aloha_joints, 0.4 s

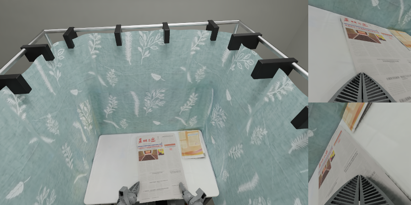R joints -133 8 7 -151 65 -37 -17, 338 -148 28, 80 23 -55, -36 -55 -75, 0. L joints 126 24 -14 -141 -42 31 -8, 367 167 17, 76 -42 -50, -27 -90 35, 0. Camera -44 45 1291, 70 -3 -71, -6 -100 -2
[2.196, 0.425, -0.248, -2.469, -0.727, 0.534, -0.144, 0.00, -2.313, 0.144, 0.128, -2.635, 1.130, -0.649, -0.299, 0.00]

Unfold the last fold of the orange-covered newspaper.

[2.195, 0.427, -0.252, -2.471, -0.736, 0.551, -0.139, 0.00, -2.295, 0.101, 0.121, -2.596, 1.185, -0.601, -0.329, 0.00]
